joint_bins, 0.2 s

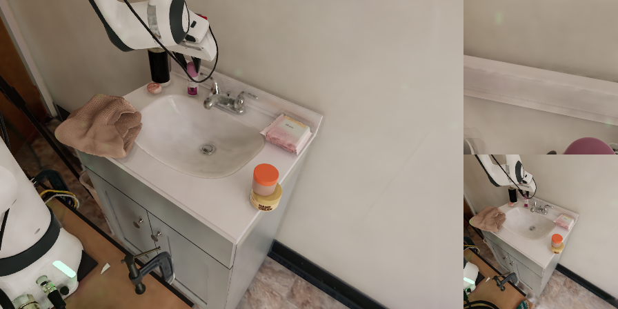R joints -12 15 20 -129 -29 170 69, 630 119 103, 47 9 -88, 18 -98 -1, 36. Camera -25 -419 534, 63 34 -70, 54 -84 7

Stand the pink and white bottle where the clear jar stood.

118 117 142 127 145 120 116 77
